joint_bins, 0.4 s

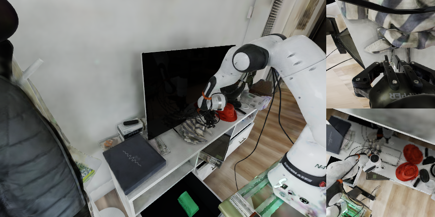R joints 12 46 -19 -117 24 158 71, 545 -117 545, -3 -9 -100, 100 -7 -3, 22. Camera -28 632 1222, 75 -41 -52, -47 -88 2

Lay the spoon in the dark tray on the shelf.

124 135 131 132 128 131 128 65
